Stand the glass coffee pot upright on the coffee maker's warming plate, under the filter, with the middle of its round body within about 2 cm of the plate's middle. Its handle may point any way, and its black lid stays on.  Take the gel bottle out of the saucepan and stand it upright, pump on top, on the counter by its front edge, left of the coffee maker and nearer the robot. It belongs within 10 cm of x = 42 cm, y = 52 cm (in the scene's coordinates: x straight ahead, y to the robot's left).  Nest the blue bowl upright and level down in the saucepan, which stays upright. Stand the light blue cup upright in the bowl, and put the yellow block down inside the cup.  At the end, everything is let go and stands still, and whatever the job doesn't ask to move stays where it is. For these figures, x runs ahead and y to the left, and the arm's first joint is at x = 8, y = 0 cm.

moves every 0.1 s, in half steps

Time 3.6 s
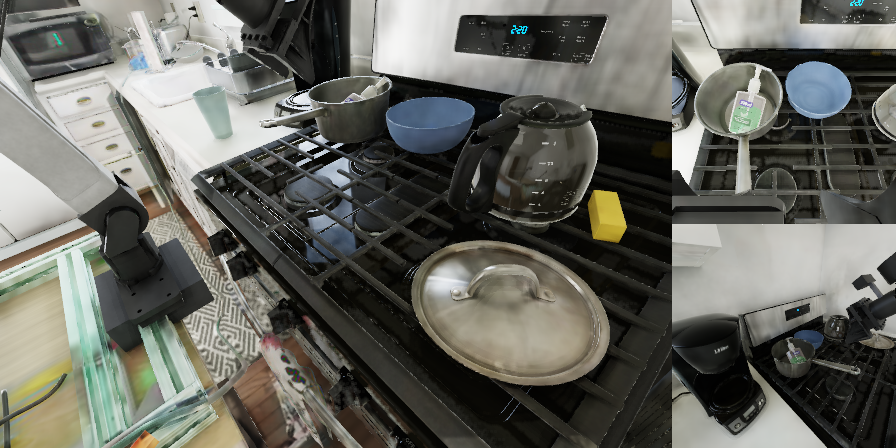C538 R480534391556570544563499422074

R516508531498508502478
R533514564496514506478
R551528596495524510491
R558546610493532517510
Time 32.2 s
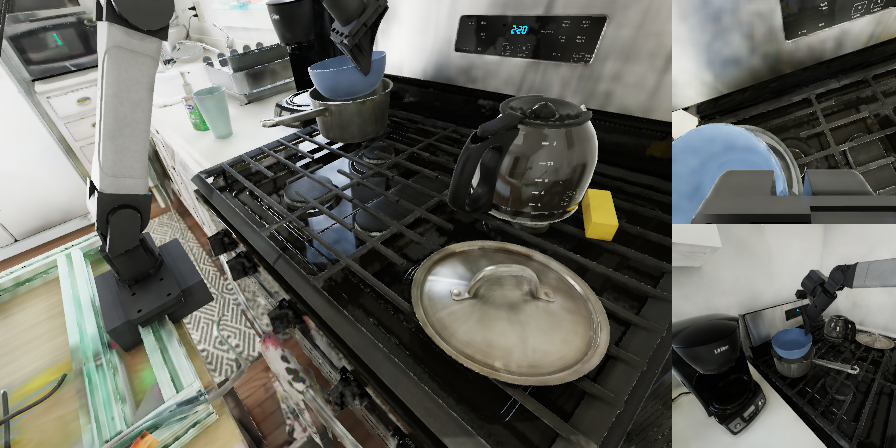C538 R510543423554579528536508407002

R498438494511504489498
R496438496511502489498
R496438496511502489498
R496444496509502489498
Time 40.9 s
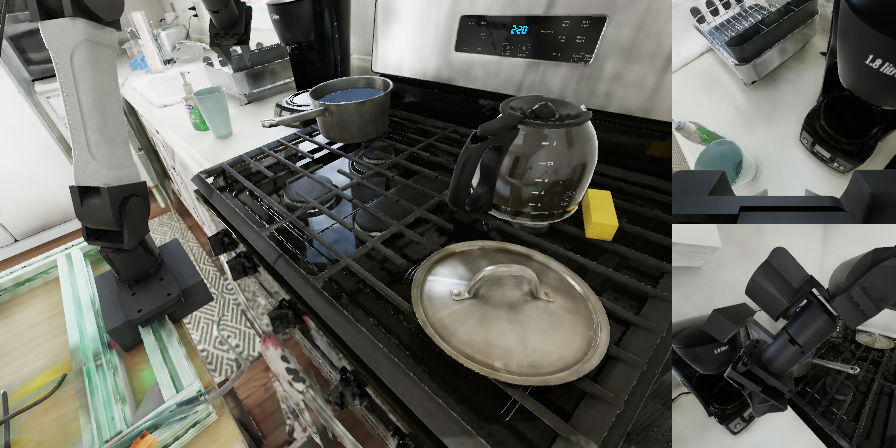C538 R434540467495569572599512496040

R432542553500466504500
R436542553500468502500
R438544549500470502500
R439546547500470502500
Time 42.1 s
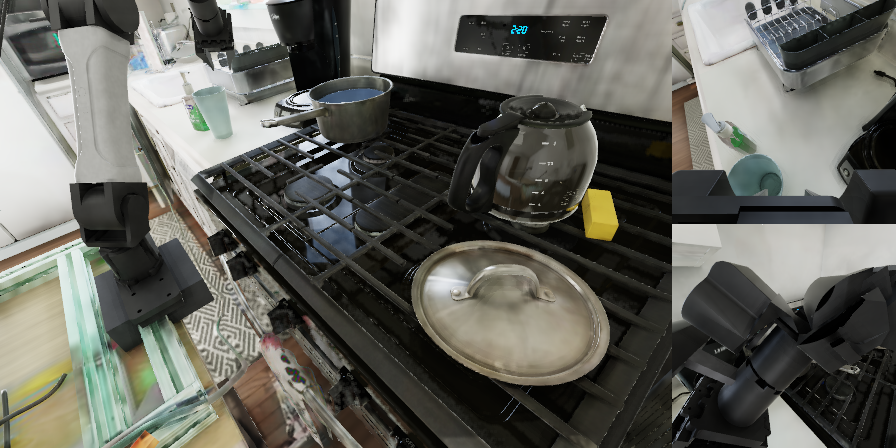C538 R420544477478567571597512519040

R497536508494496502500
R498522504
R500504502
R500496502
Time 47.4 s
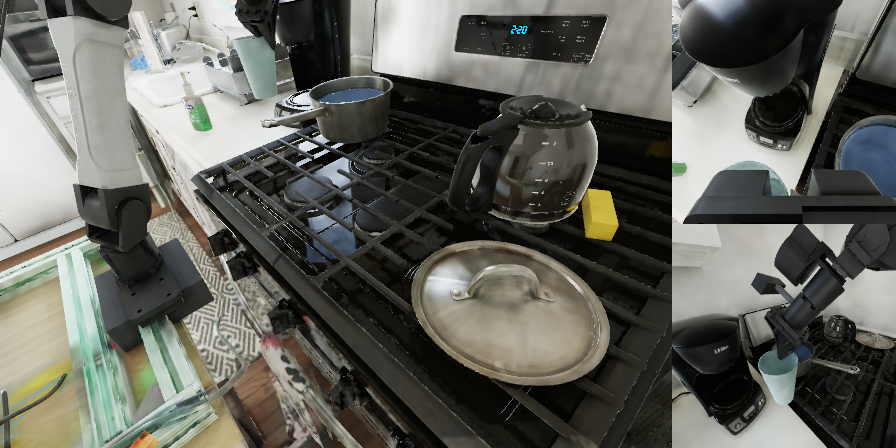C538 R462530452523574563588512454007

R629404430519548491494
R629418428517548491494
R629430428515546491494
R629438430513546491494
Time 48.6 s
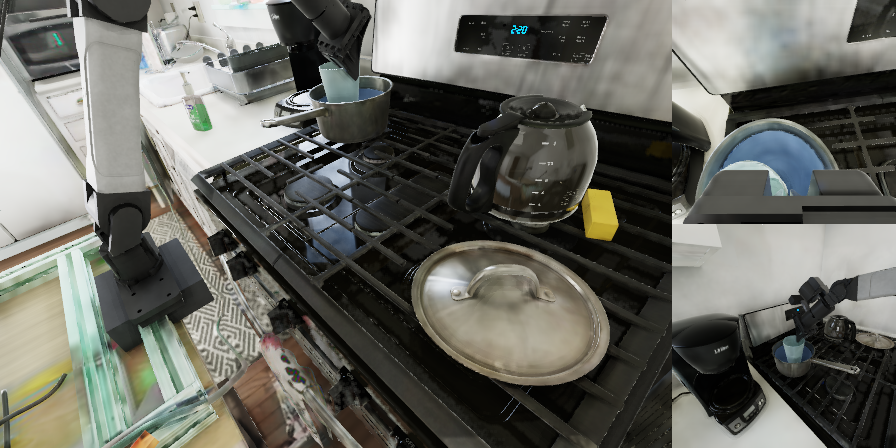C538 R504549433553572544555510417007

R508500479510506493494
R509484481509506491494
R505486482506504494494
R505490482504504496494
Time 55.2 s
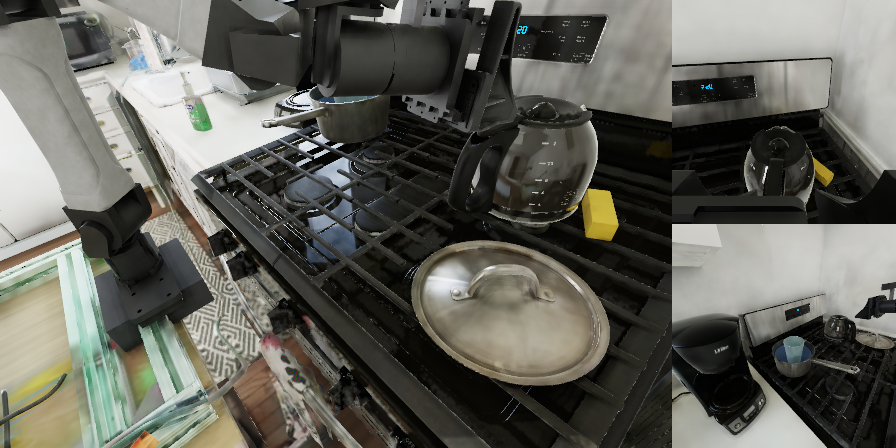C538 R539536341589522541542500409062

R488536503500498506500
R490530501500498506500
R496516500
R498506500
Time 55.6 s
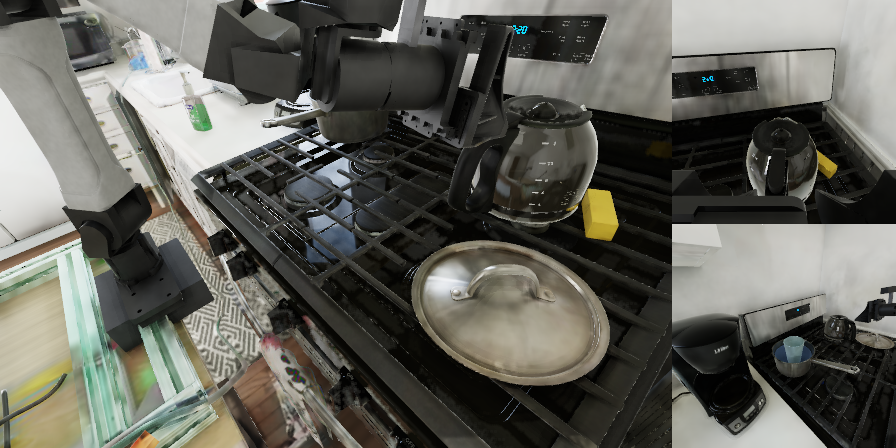C538 R537540341588524542543501410062

hold
hold
hold
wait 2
R493506515502510496500
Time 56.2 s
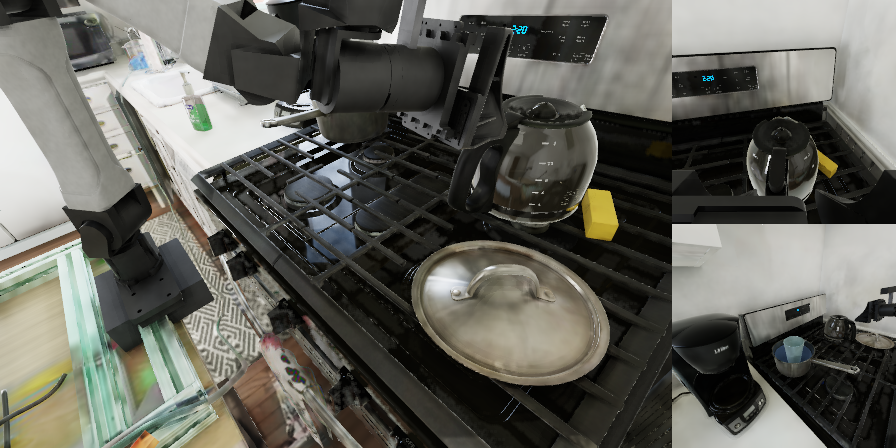C538 R537541341588523542543500410062

R486512531503520492500
R508528531509518489500
R535522533513512483500
R552518522511508485500
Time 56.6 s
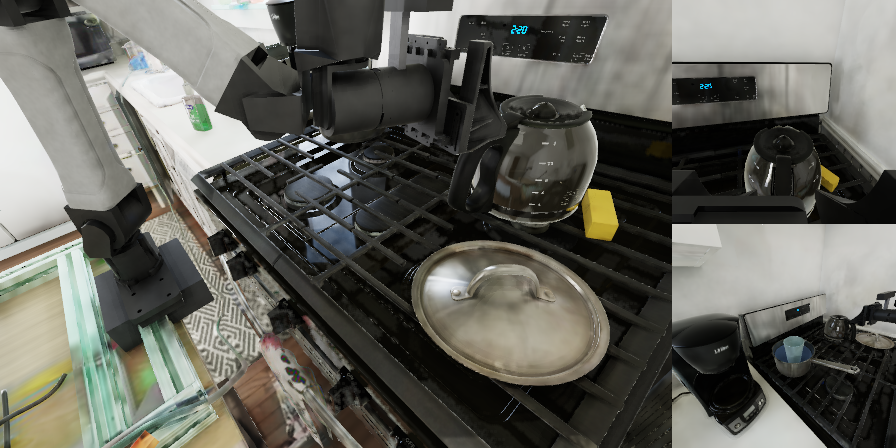C538 R540543345592511537538496407062

R544548519512506499500
R538536523508504503500
R536506525506502502500
R534482522
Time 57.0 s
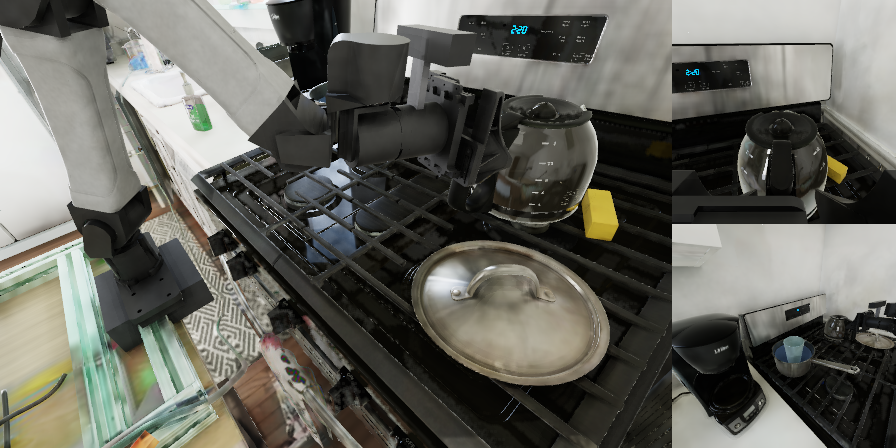C538 R544553347592514536537500407062

R533468518504502494500
R527470514504502494500
R521476512
R517476513
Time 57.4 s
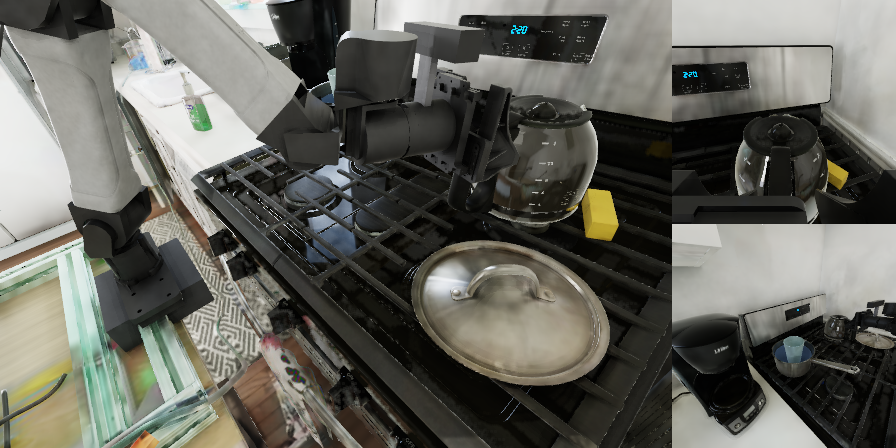C538 R546553347592513536536500407062

R517472513
R517472513
R517472513
R513478511
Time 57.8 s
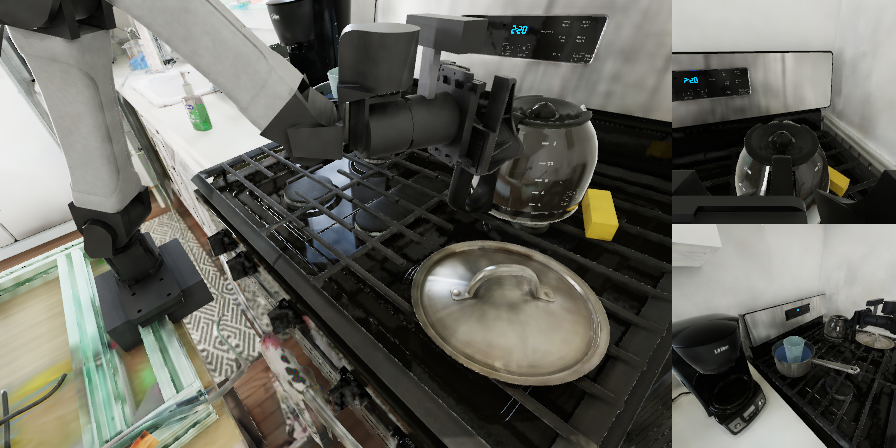C538 R548550348593511536536500407062

R506488506
hold
hold
hold
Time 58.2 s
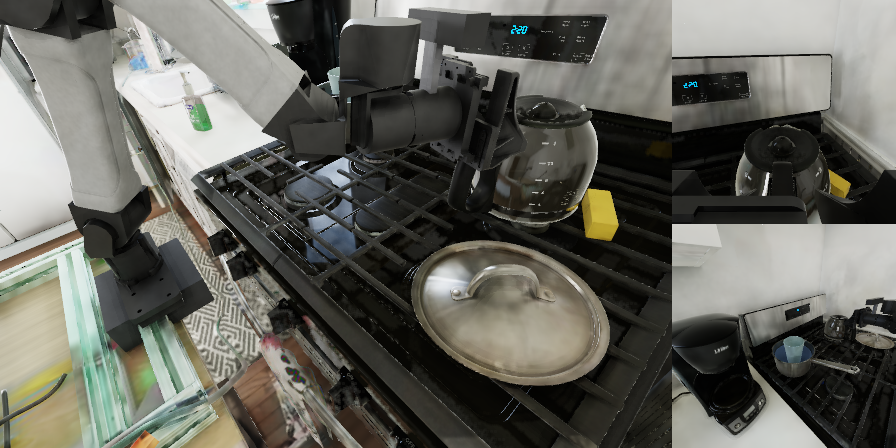C538 R548549348593510536536500407062

hold
R502502504500500502490
R503504508500500500490
R502502506500500500460
R502502502500500500460
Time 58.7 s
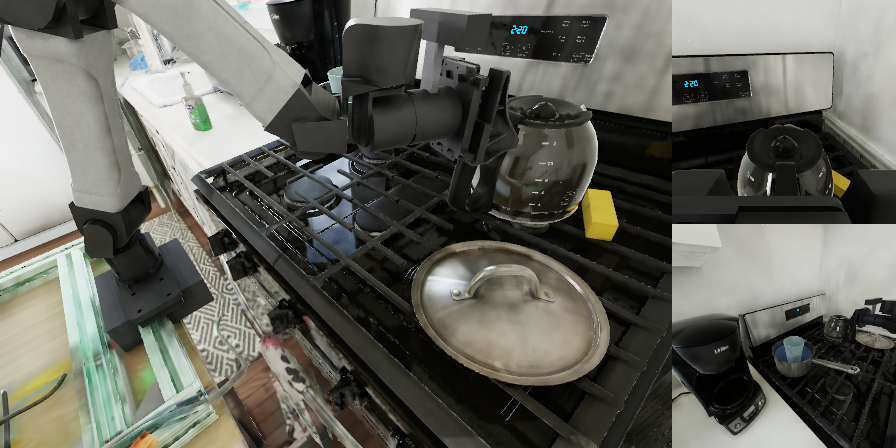C538 R548550349593511536536501407034

R502500500500500500460
R502500498500500498474
R502500498500500498474
R502500498500500500474
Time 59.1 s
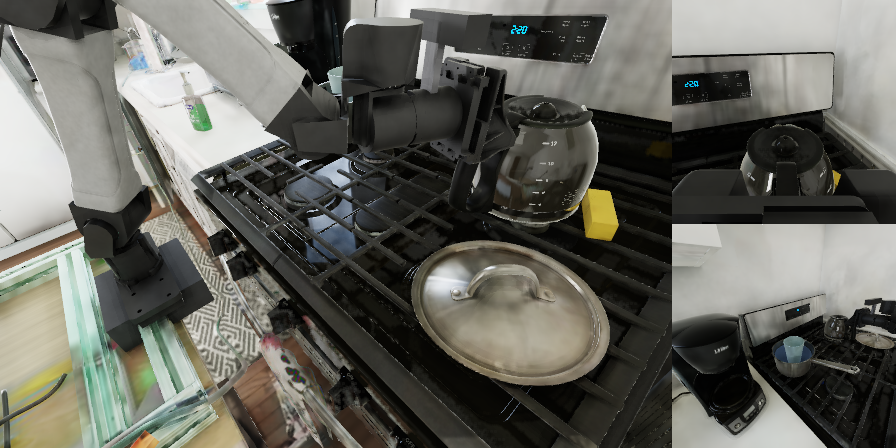C538 R549550349593511536536501407027

R498472498
R494442500
R475418510
R455390517499500492490
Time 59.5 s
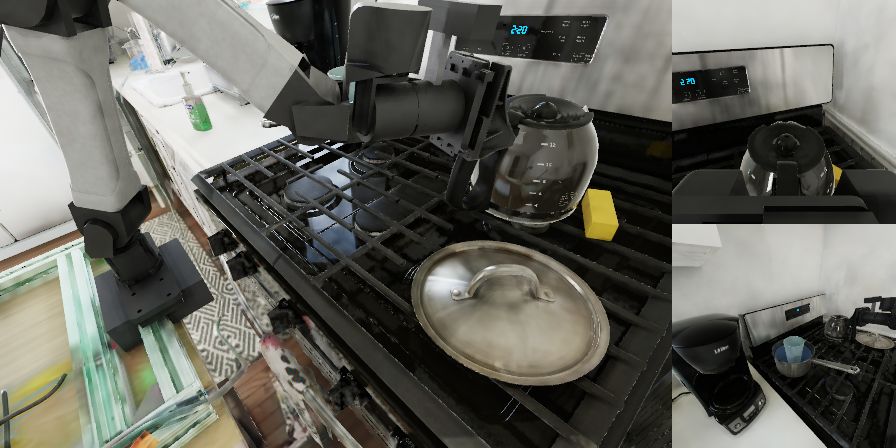C538 R547549349592518535535504406027

R423374538501498486490
R398360552500498480490
R378352559502498478490
R376352559502498476490
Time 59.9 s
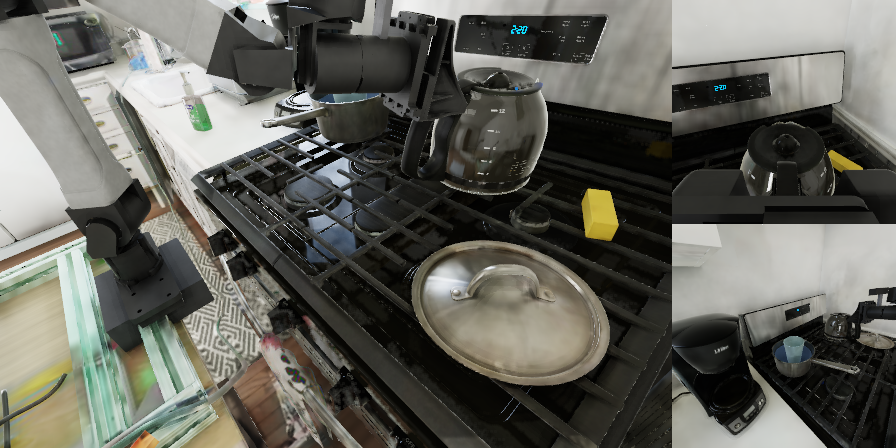C538 R532537358591520536536504407027

R378360551504500478490
R381374547504502480490
R381388547505500482490
R382394551505496482490
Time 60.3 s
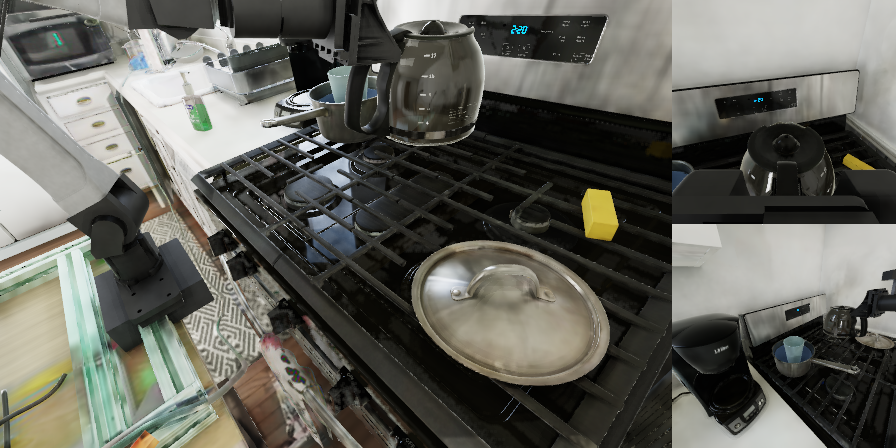C538 R513523369590519539540503408027

R380406557505490482490
R380412563507486481490
R383424571507480483490
R385434575507474485490
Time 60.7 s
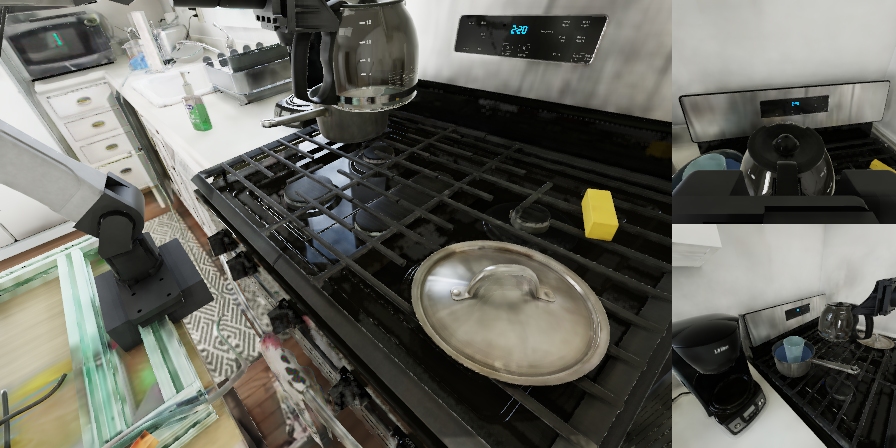C538 R494516384584518551551501414027

R390442581509468487490
R392444584511464487490
R394446588513462487490
R394446588513462487490
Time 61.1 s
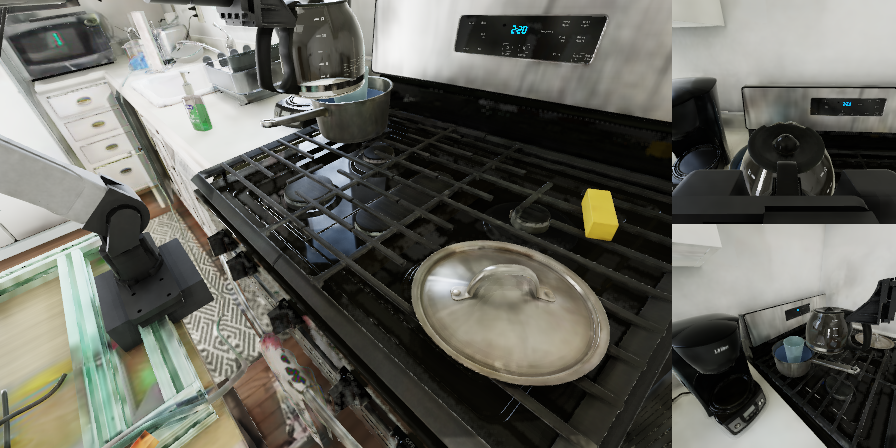C538 R476515401570519569570501429027

R400454588513468487490
R406458585515474489490
R418466586515482491490
R426482584512488493490
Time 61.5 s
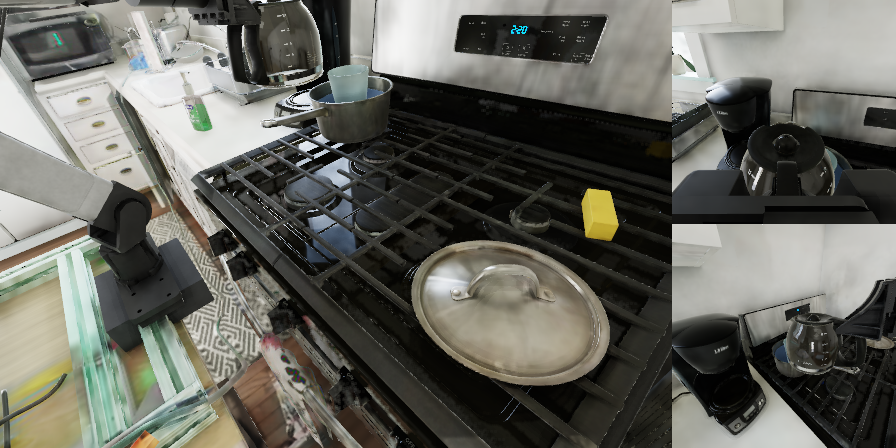C538 R459515419555516582583501444027

R434492583512494495490
R438492581512498495490
R446496576514500495490
R449500574514502497490
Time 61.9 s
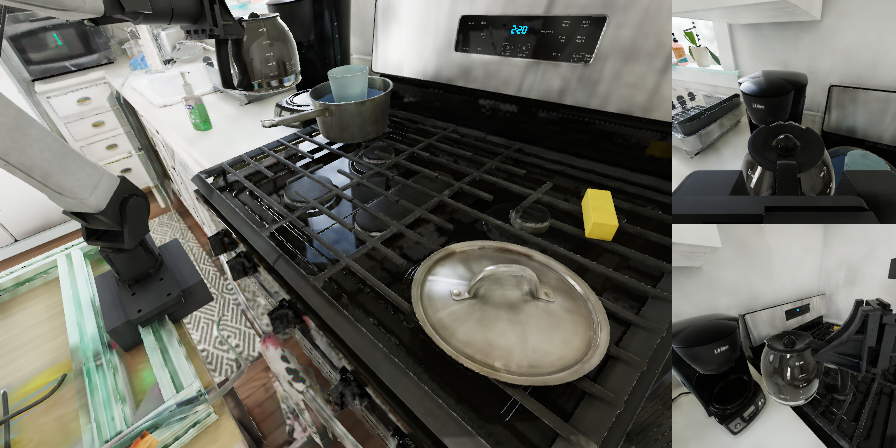C538 R446521436548516586587500451027

R466508561514504497490
R478522550512504499490
R498532530512506499490
R509550513510506497490
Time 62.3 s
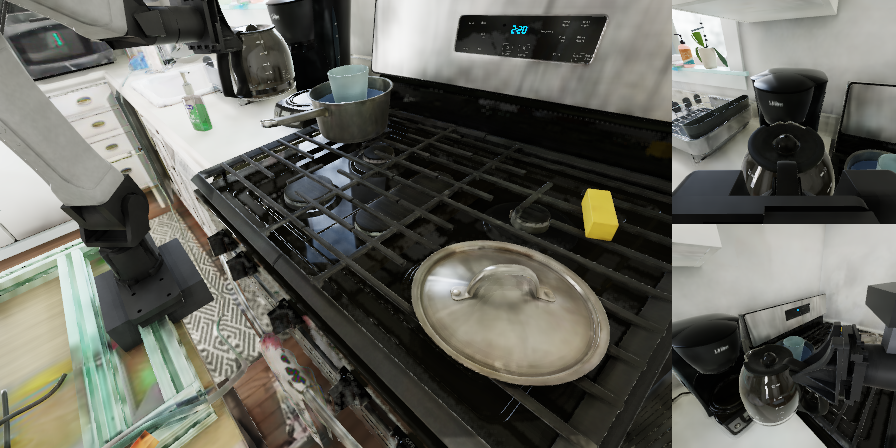C538 R442529447548513587588501452027

R514558499506504498490
R514556497
R512528493
R508500495508502497490
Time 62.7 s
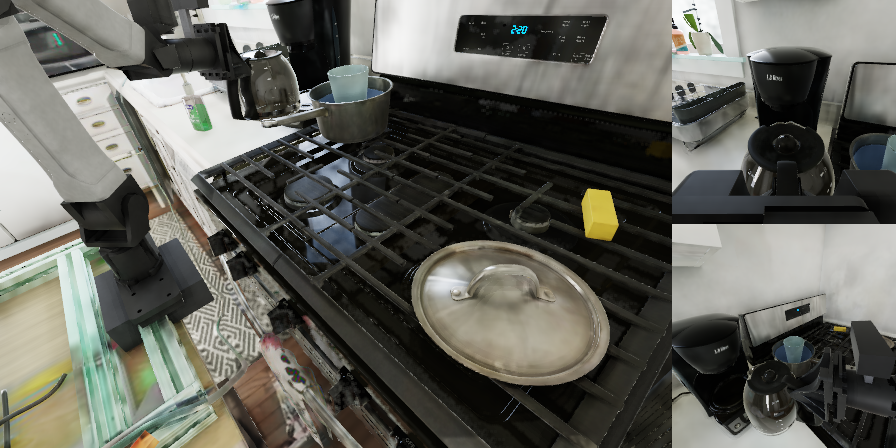C538 R442541448548515586587500451027

R508480493510502497490
R508472493512502497490
R507474491510502497490
R507474491510502497490
R507474491510502497490
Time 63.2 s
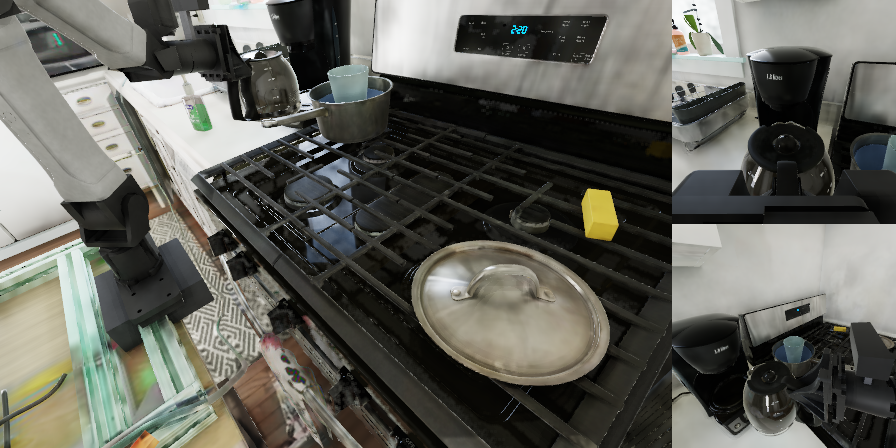C538 R442541448548514586587500451027

R507474491510502497490
R507478491508502497490
R507480491506502498490
R505480492506502500490
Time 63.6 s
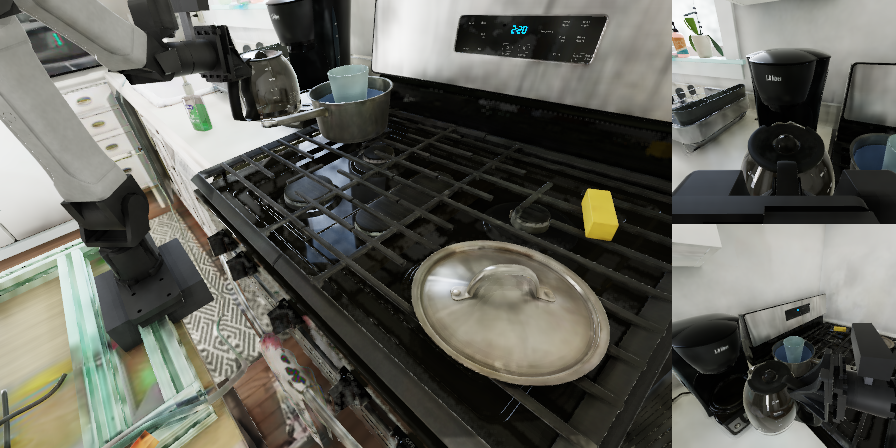C538 R443541448549513586587501451027

R506476494506500500490
R502478496
R500486500
R498498502
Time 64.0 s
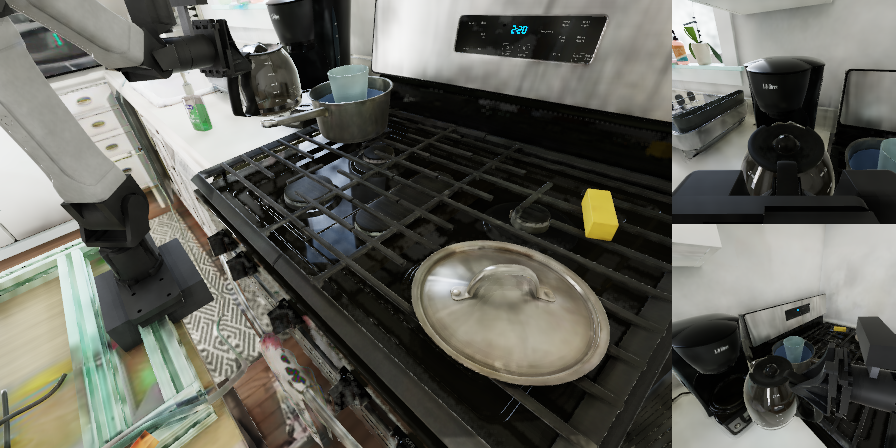C538 R444538447549511586587502450027

R498502502
R496502502
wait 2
R508508523
R517516545
R525524560496500500490
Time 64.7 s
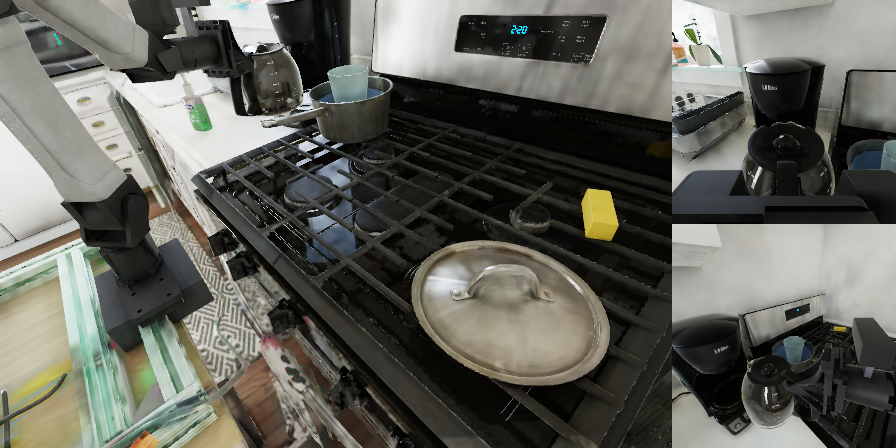C538 R445540449549511586587502450027

R525526568494500500490
R521518561
R518512555
R515514545
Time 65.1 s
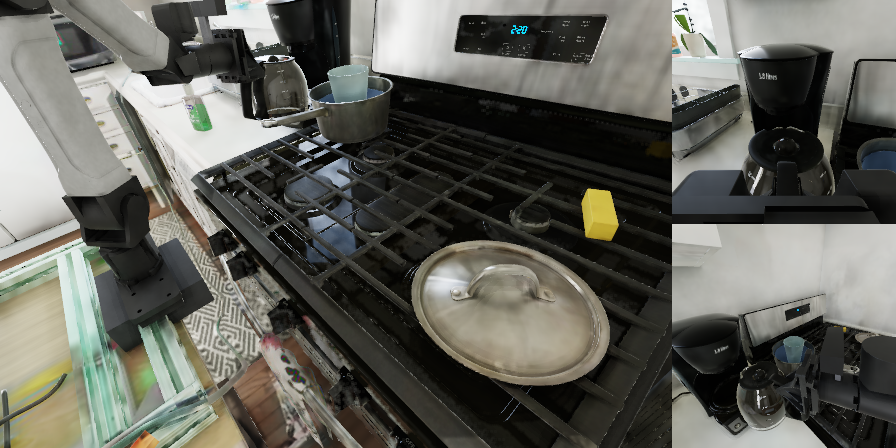C538 R448544456550512586586502450026

R513518539
R517524541
R520536547
R529538560492498503490
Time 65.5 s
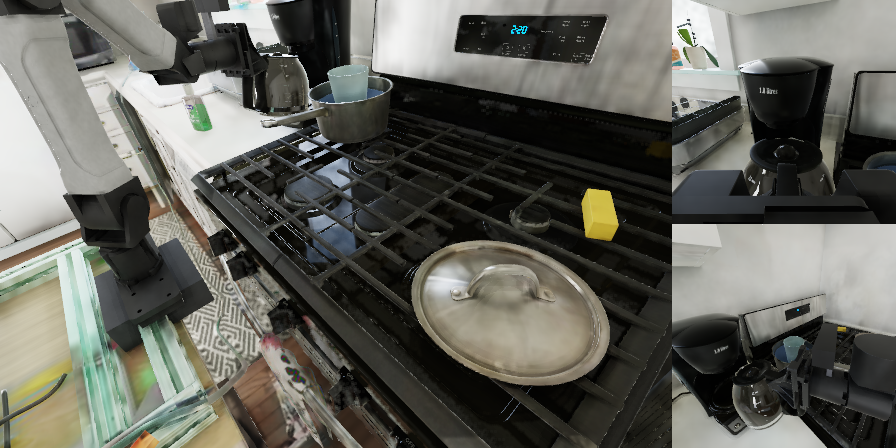C538 R450540461550506586586503450026

R533548566486498505490
R533560568482498505490
R531572564479496508490
R527584560477496508490
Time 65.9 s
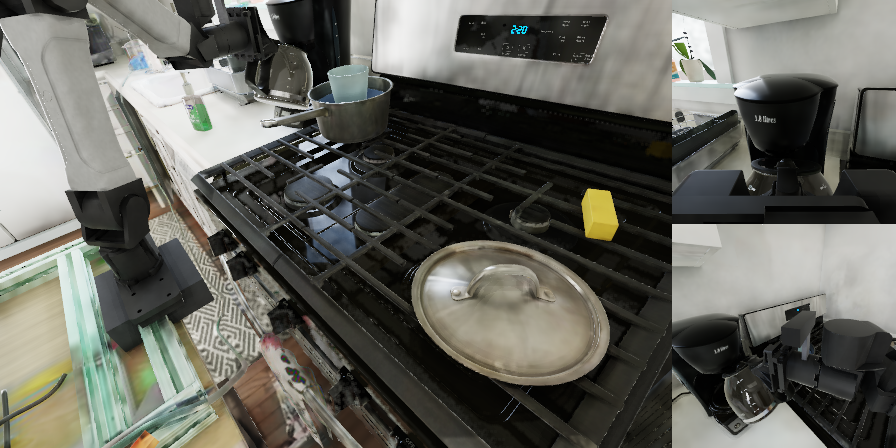C538 R456535470551502586586503449026

R524592558475496508490
R522600556475496510490
R524604558475496510490
R529608562479496510490
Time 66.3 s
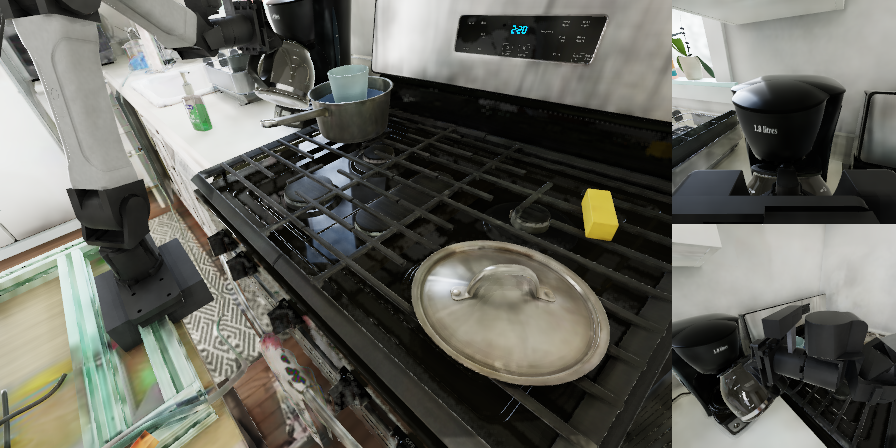C538 R458533475550505586586502449026

R500500500500500500490
R500500500500500500490
R500508498
R500506502
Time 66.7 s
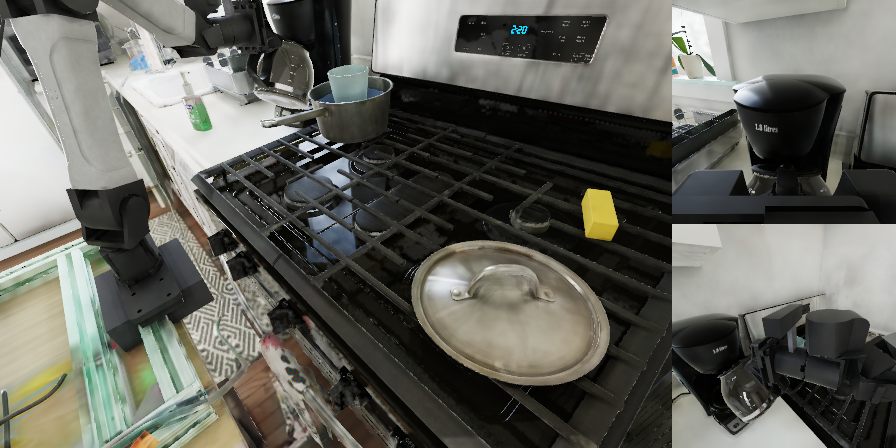C538 R458533474550506587587502450026

R500506502
R489504487
R478502472
R463502465498498500490
R455502467498496498490
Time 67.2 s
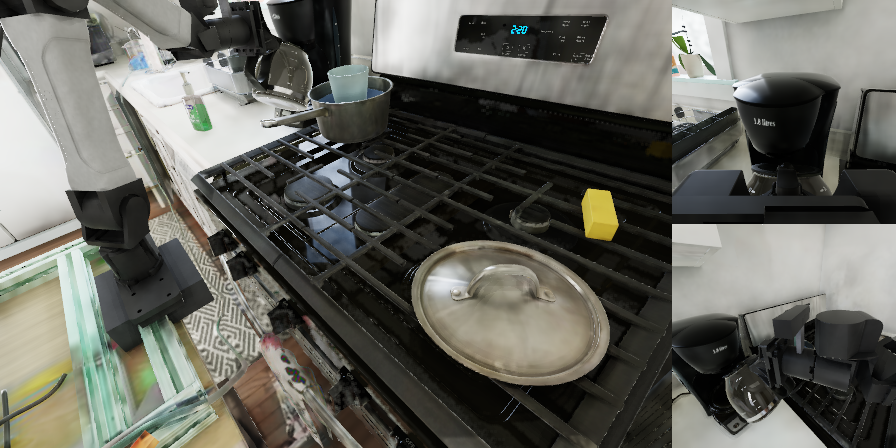C538 R456534470550506586587502450026

R439502483500490496490
R423500494502486496490
R422502498502484496490
R424506500502484494490
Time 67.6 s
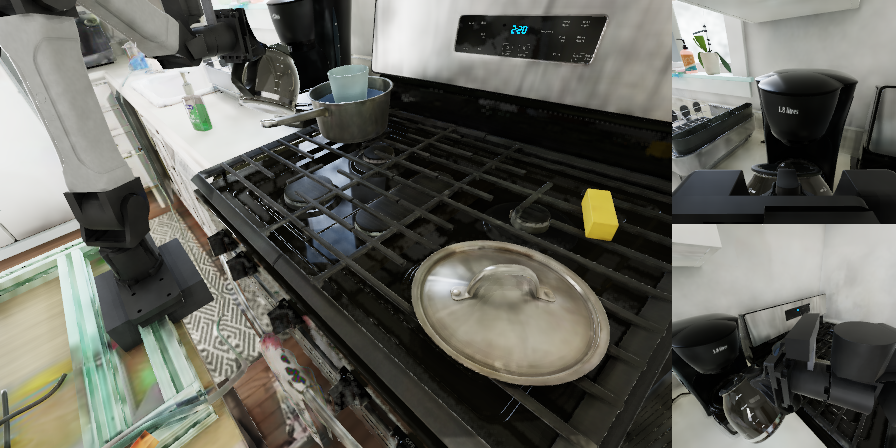C538 R447535469544505590590501456026

R442520498502488494490
R454532497500490494490
R472546496498494496490
R482558497494496498490
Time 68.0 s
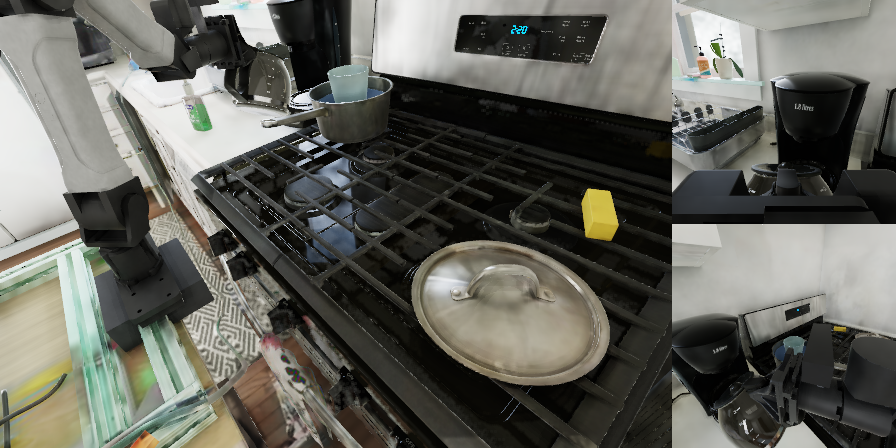C538 R442536468541500591591501459026

R484568497490498499490
R484578495488498501490
R479580486486498501490
R474574478484498501490
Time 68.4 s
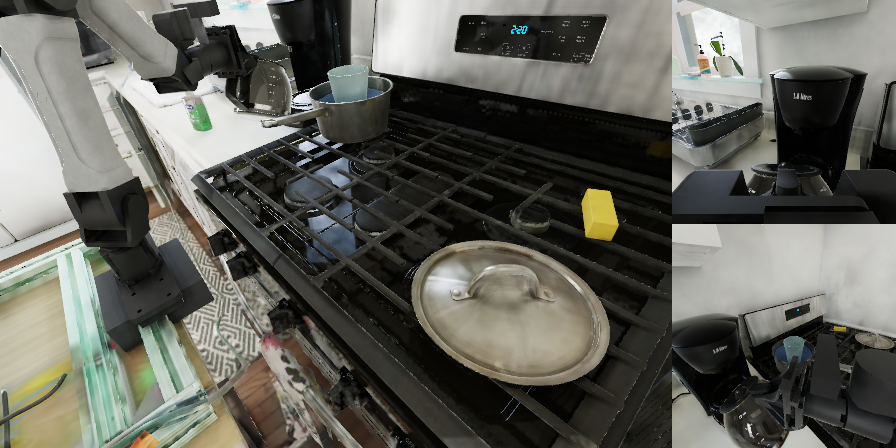C538 R441542466541500591591501459026

R470564472486498501490
R470550468488498501490
R471540462490498503490
R469544456486498503490
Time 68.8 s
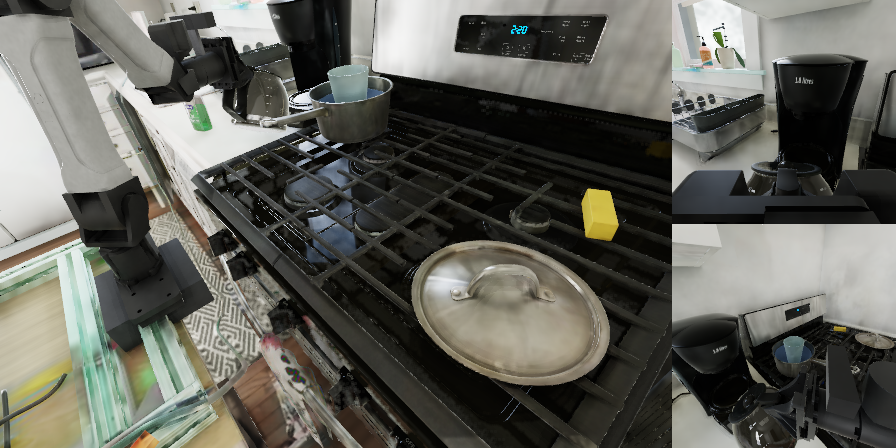C538 R438546461540502592592500460026

R469550456486500503490
R471558456486500503490
R473564456484500503490
R473572456482500503490
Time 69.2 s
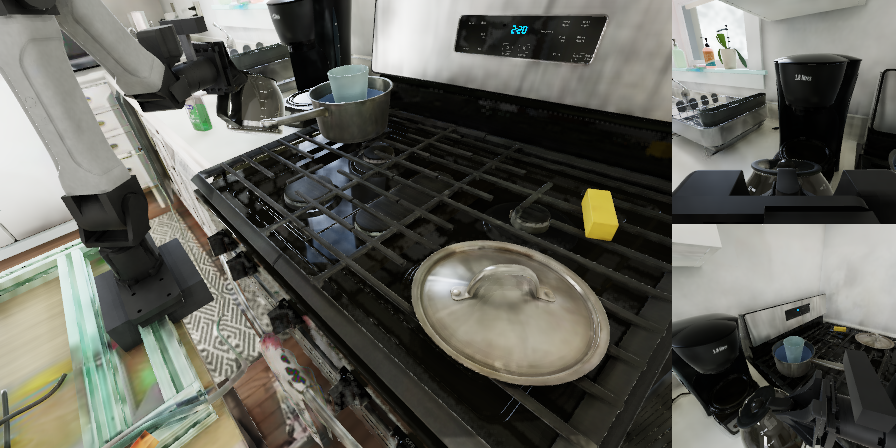C538 R436546456540501592592500460026

R475578458480500505490
R475586458478500506490
R475588462478500506490
R477592464476500506490
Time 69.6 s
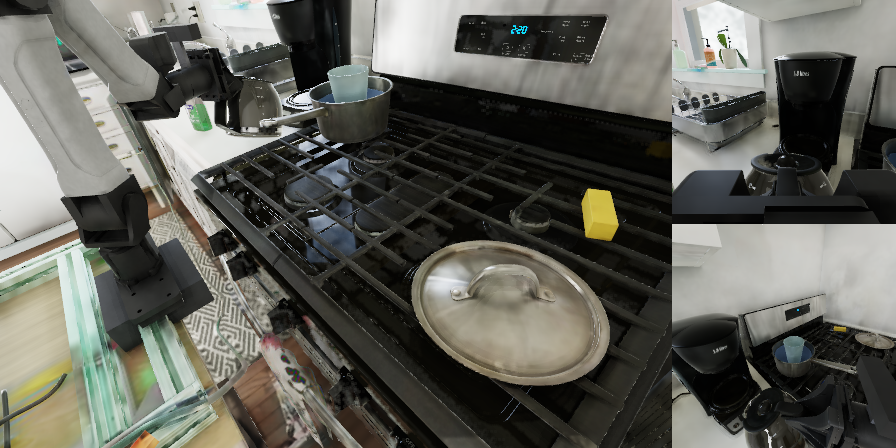C538 R434548451540501592592501460026

R480590469476500506490
R482588471476498506490
R484580477476498504490
R485574481478498504490
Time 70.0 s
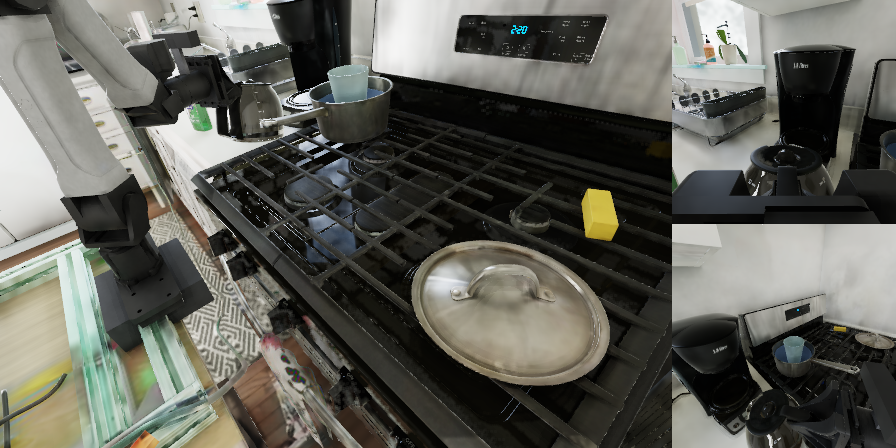C538 R433551449540503592592501460026

R485568485480498504490
R487568485480498504490
R487568485480500504490
R487568487480498504490
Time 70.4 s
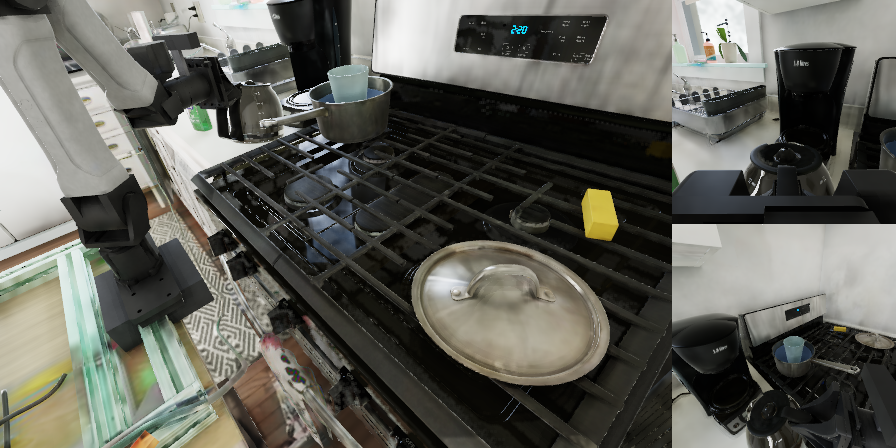C538 R432552449540503592592501460026

R489560489480500504490
R491556491482500503490
R491550493484500501490
R496538494488500501490
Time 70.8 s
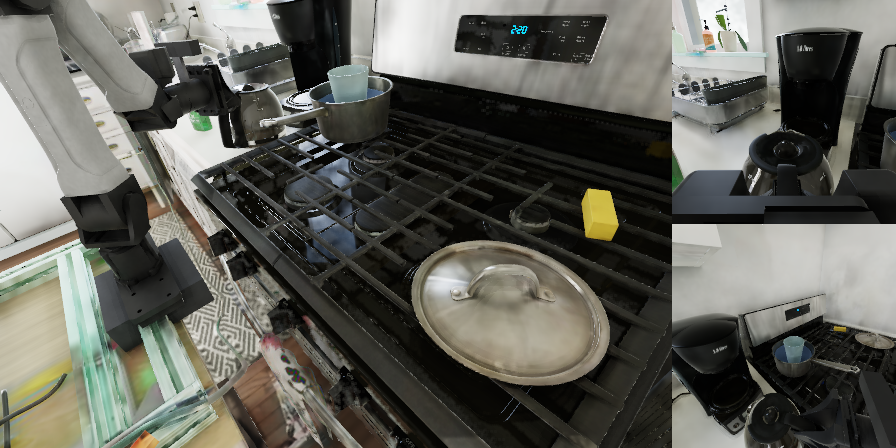C538 R431557448539509592592500460026

R500524496492500501490
R502512496
R502510498
R500510498
R500510498
R500510498
R502482500498502500490
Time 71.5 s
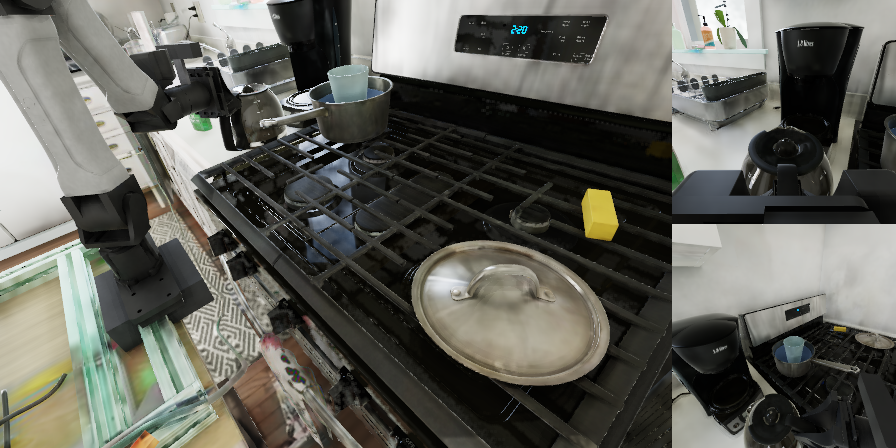C538 R431558448539510591592500460026

R504454502498504500490
R506426504502506500490
R509406509508508497490
R515388519516510495490
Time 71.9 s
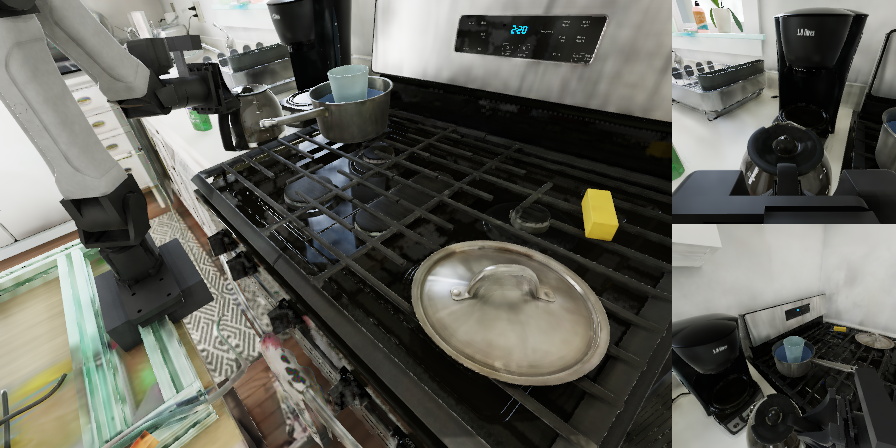C538 R431557446540520589591498459026

R524374526522510494490
R539376537528514494490
R554376546532516494490
R562382553536518493490
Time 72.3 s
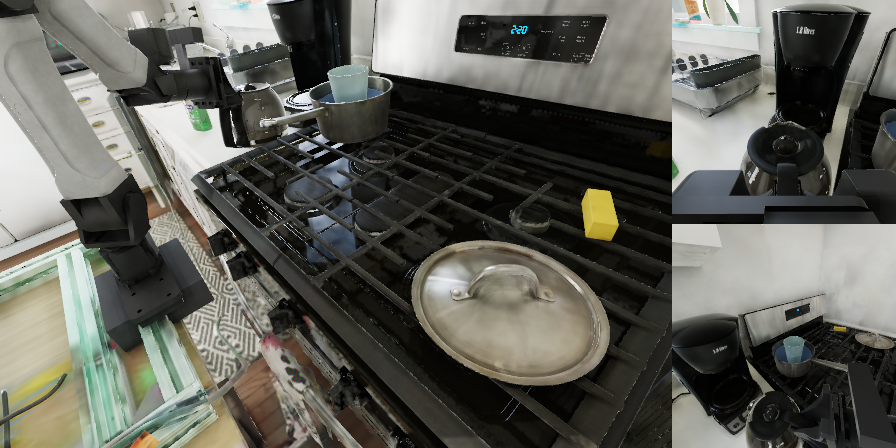C538 R433556448543524587590496457026

R571384559536518493490
R568386557536518493490
R564384555538516493490
R500500500500500500490
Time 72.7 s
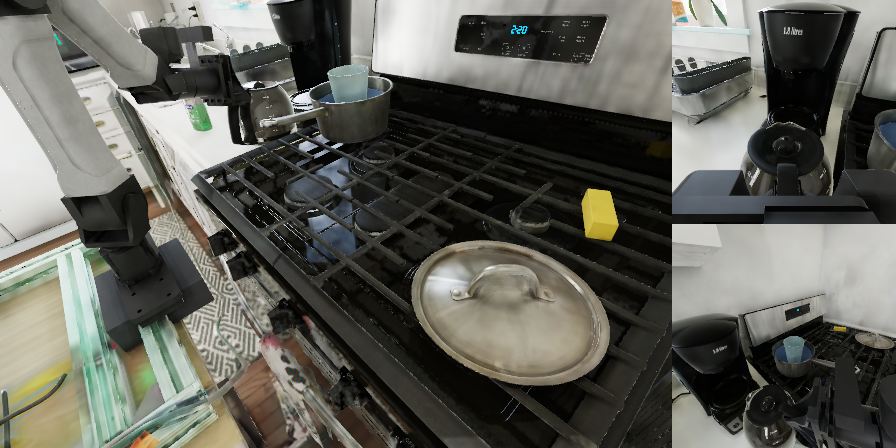C538 R437555452546522586588497453026

R500500500500500500490
R501506488
R508500493
R506500496
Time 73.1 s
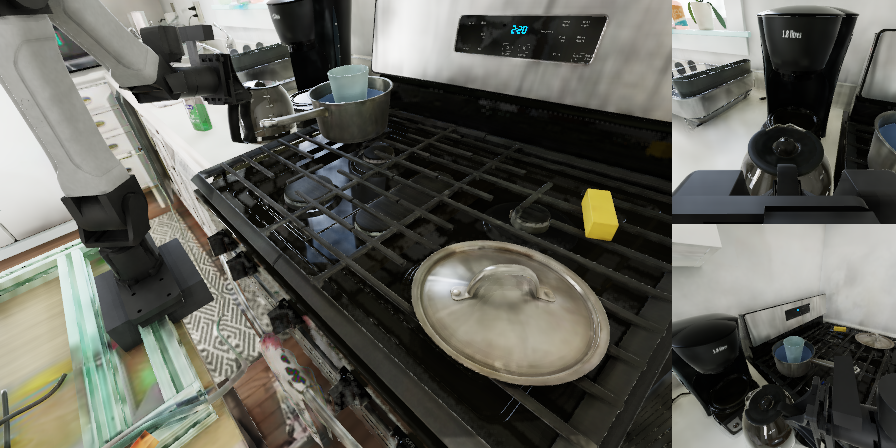C538 R437556452546522586588498453026

R506500496
R504492494502500498490
R501484492504500496490
R499476490508500495490
R500470494510500495490
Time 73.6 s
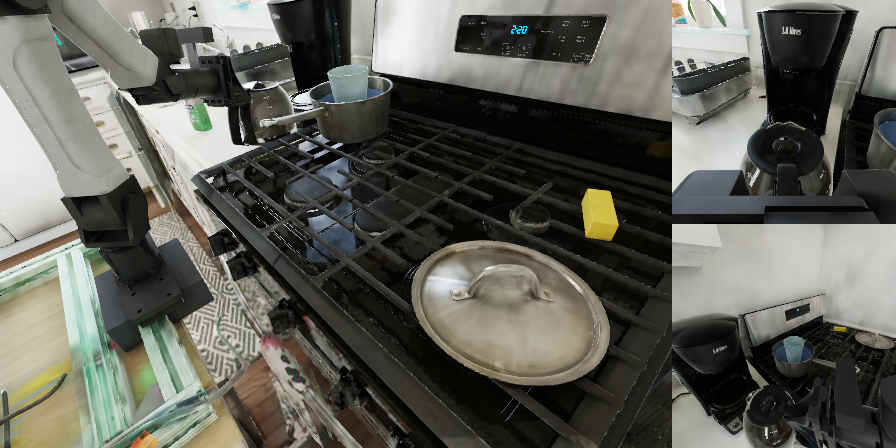C538 R437557450546523586588498453026

R500460494512500493490
R500448496514502493490
R500442498516502493490
R500434498517500493490
